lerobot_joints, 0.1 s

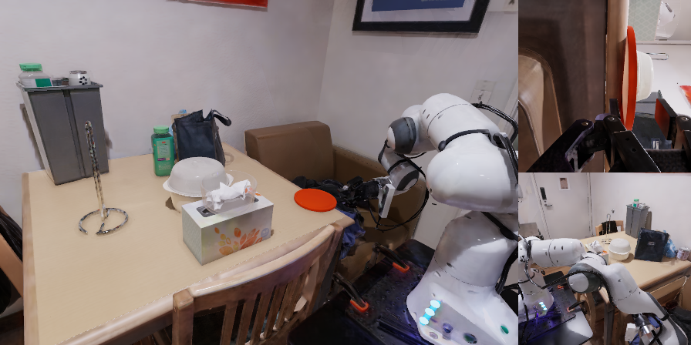R joints -43 77 -20 -68 72 60 -66, 467 -272 6, 29 96 -2, 0 3 100, 40. Camera -62 634 545, 67 -61 -42, -64 -76 7
{"j1.pos": -43.1, "j2.pos": 76.8, "j3.pos": -19.7, "j4.pos": -68.1, "j5.pos": 72.2, "j6.pos": 59.5, "j7.pos": -66.0, "grip.pos": 46}

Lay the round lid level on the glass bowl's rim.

{"j1.pos": -43.4, "j2.pos": 78.2, "j3.pos": -19.3, "j4.pos": -66.7, "j5.pos": 72.8, "j6.pos": 59.4, "j7.pos": -65.5, "grip.pos": 46}
